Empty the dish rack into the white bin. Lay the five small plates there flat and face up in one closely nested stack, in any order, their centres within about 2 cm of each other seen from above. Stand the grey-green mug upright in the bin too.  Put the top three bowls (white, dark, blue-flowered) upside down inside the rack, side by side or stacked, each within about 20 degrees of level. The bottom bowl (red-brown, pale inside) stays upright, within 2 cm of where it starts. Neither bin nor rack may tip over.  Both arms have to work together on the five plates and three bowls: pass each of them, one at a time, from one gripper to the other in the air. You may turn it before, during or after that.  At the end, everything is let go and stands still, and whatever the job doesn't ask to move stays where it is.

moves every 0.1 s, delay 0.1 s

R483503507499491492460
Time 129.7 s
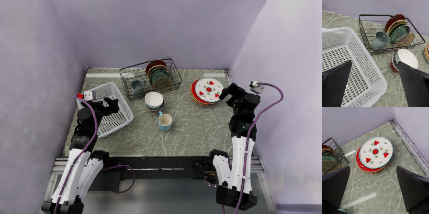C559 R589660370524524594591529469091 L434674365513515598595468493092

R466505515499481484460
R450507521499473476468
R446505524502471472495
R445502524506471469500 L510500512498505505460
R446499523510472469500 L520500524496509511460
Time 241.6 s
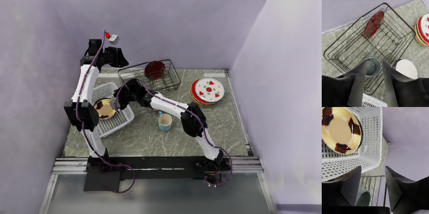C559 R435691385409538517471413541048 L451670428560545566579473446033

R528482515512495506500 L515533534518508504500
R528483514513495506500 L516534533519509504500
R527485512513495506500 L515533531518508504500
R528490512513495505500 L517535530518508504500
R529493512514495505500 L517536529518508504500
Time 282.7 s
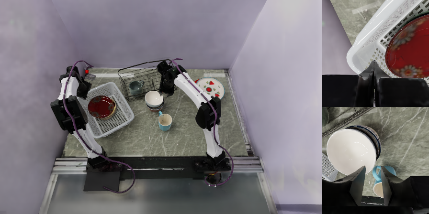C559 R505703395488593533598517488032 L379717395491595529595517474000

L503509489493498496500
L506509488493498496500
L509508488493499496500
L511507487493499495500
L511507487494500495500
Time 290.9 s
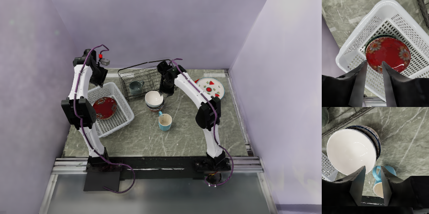C559 R505703395487593533598517488032 L410695406497593537596514474031

L534501519503493501500
L534504519503493500500
L532505519503493500500
L533506522505493500500
L535508523506493500500
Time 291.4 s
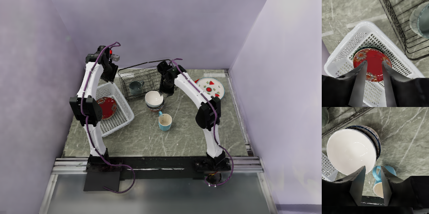C559 R505703395487593533598517488032 L426694413498591541597512478031

L533509523506494500500
L535511525508494499500
L533514526508494498500
L530516525508493498500
L520515520506494500500
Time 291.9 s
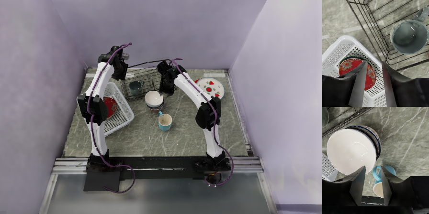C559 R505703395487593533598517488032 L441696418500588547598510481031

L514521517504495500500
L509524514503495501500
L507526513503496501500
L508525512502496501500
L507521511503497501500
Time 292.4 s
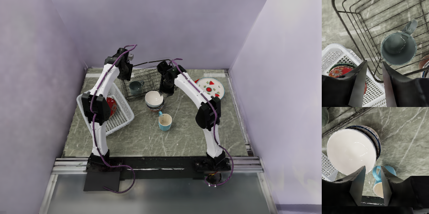C559 R505703395487593533598517488032 L446701421501587550599508485031

L506518511503497502500
L504519509502498502500
L504517509502498502500
L504517509502498502500
L504517507501498502500
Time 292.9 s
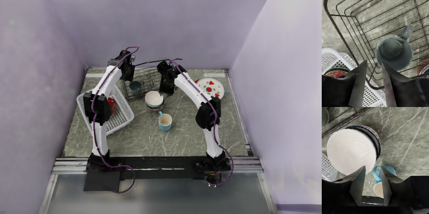C559 R505703395487593533598517488032 L449704423502585552599507485031

L502516506501498502500
L500515505500498503500
L499515505500498503500
L498513505500498503500
L498512505500498503500
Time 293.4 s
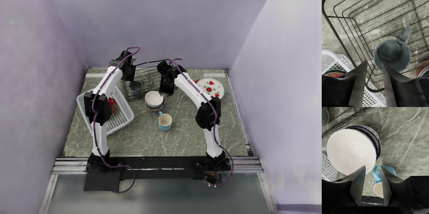C559 R505703395487593533598517488032 L449705423502585553599506486031

L498513504500498503500
L499512503499498503500
L499509502
L499504501
L499498501
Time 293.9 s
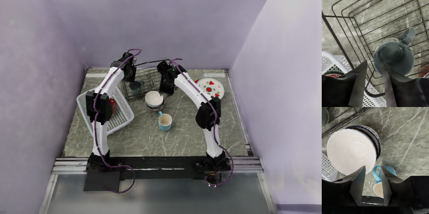C559 R505703395487593533598517488032 L449709424499586552599509487031

L499495501
L500495500
L500495500
L500495500
L500495500
L500495500
L500496500
L500496500
L500495500
L500496500
L500496500
L500496500
L500496500
L500496500
L500496500
L499499499501500498500
L498502497502500496500
L498507496502501495500
L497512495502501495500
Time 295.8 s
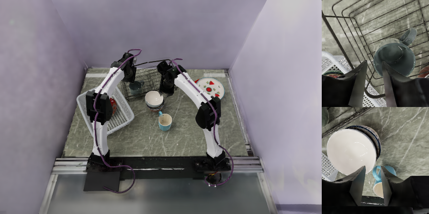C559 R505703395487593533598517488032 L449709423499585552599509487031

L497516499502500496500
L496520502502500497500
L496522503
L496522503
L496519503
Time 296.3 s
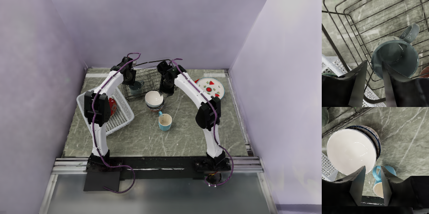C559 R505703395487593533598517488032 L449715422502585553599506487031

L496517503
L496515503501500499495
L496514502500500499495
L495512501499500499491
L495512499499500500494
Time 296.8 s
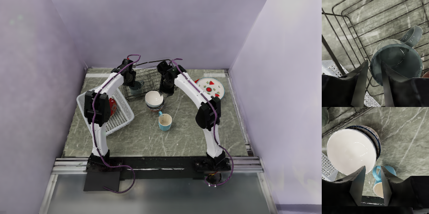C559 R505703395487593533598517488032 L449717424503583555599505487026

L495513498
L495513498
L495513497
L496510498
L497507499499500500490
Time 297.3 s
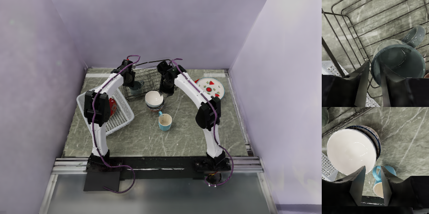C559 R505703395487593533598517488032 L448720423502584554599505488022

L499503500499500500490
L501503500499500500493
L500503499
L500503499
L500502499
L500502499499500500487
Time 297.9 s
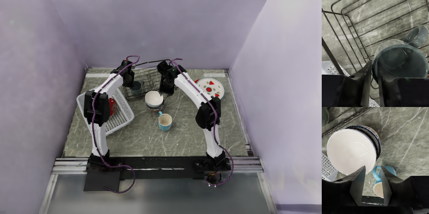C559 R505703395487593533598517488032 L448720423503584555599505488013

L500502499499500500487
L500503499499500500493
L499503499499500501494
L499503499499500501494
L499503499
L499498499
L499493499
L499480498
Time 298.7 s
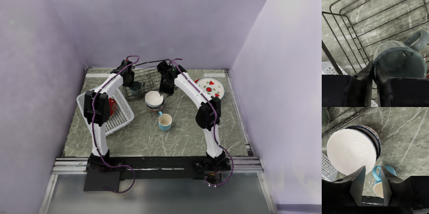C559 R505703395487593533598517488032 L449719423504584554599504487007

L499467498
L499452500
L501438504503500499494
L502431506505500499494
L502434504505500499494
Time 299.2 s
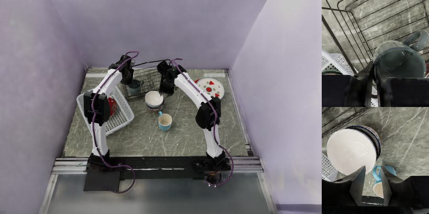C559 R505703395487593533598517488032 L448706423502586552599505487007

L494440487502496499494
L487446471499493498494
L482455460498490498494
L480454456500487497494
L479446457504485496494
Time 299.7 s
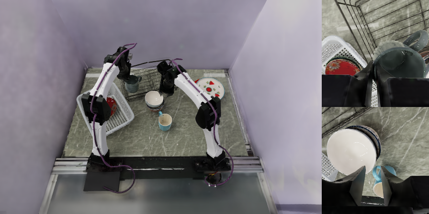C559 R505703395487593533598517488032 L444696415498589545600506492007

L480447456507483496494
L480454455507482496494
L481465455505482497494
L482472456504481497494
L482477457505480497494
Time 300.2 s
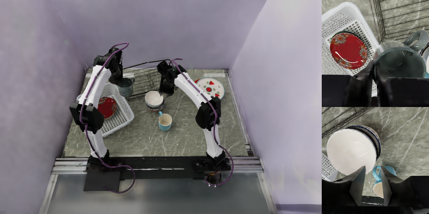C559 R505703395487593533598517488032 L437686398491590543599506510007

L482480456506480497494
L483484455507479498494
L483487456508478498494
L485490460508479499494
L488498462508479499494
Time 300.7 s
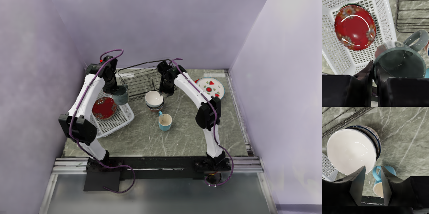C559 R505703395487593533598517488032 L431686380482590539595506531007

L490504464509478500494
L492508466509479500494
L496512472511480501494
L499516479513481501494
L499519483513482501494
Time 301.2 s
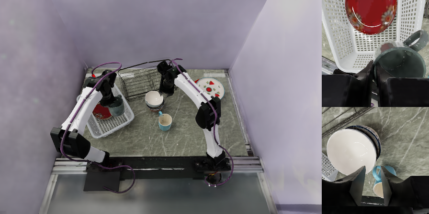C559 R505703395487593533598517488032 L427694364471590533586509550007

L500512492512486500494
L500508500513488500494
L501506506513491500494
L501509506512493500494
L501507505511494501494
